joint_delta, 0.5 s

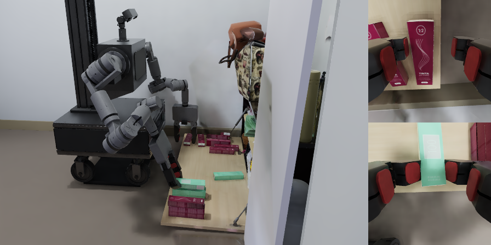R joints 128 -61 8 119 -162 93 84, 337 -288 85, 41 -1 -91, -3 -100 -1, 15. L joints -98 -68 147 -113 -14 107 35, 303 411 33, -1 18 -98, -99 13 3, 106. Camera 516 -1777 973, -10 93 -34, 99 10 0

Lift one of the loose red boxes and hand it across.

R544502469516530506534581 L507493492504510500509397
